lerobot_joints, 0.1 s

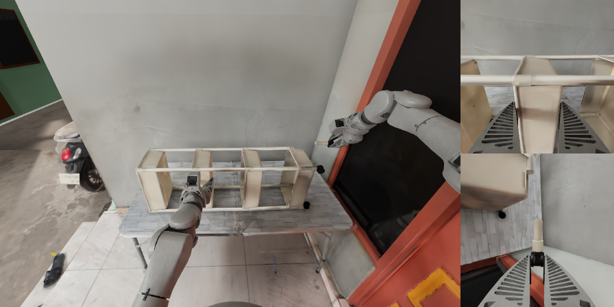R joints 16 -47 -49 -47 -27 6 56, 796 -472 299, 63 -1 -78, 78 -1 63, 25. L joints 59 -3 12 -114 1 35 12, 653 136 197, 94 0 -34, 0 -100 0, 82. Base. Camera 41 24 733, 84 -2 -55, -1 -100 1
{"right_j1.pos": 15.9, "right_j2.pos": -47.0, "right_j3.pos": -49.1, "right_j4.pos": -47.1, "right_j5.pos": -26.9, "right_j6.pos": 6.2, "right_j7.pos": 55.9, "right_grip.pos": 21, "left_j1.pos": 59.0, "left_j2.pos": -2.8, "left_j3.pos": 12.3, "left_j4.pos": -113.6, "left_j5.pos": 0.7, "left_j6.pos": 34.6, "left_j7.pos": 12.0, "left_grip.pos": 69, "forward.pos": 0.0, "left.pos": 0.0, "turn_left.pos": 0.0}

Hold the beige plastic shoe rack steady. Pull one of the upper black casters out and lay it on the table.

{"right_j1.pos": 16.5, "right_j2.pos": -46.9, "right_j3.pos": -49.2, "right_j4.pos": -45.9, "right_j5.pos": -26.9, "right_j6.pos": 7.1, "right_j7.pos": 55.9, "right_grip.pos": 0, "left_j1.pos": 59.0, "left_j2.pos": -2.8, "left_j3.pos": 12.3, "left_j4.pos": -113.6, "left_j5.pos": 0.7, "left_j6.pos": 34.6, "left_j7.pos": 12.0, "left_grip.pos": 35, "forward.pos": 0.0, "left.pos": 0.0, "turn_left.pos": 0.0}
